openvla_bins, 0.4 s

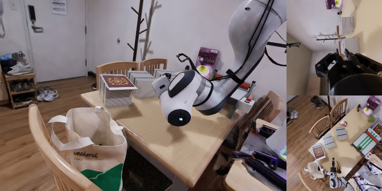R 96 -70 770, -4 -41 91, -20 90 39, 31. Camera 439, 15 -89 -42

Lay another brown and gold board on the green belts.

86 139 113 135 105 114 88
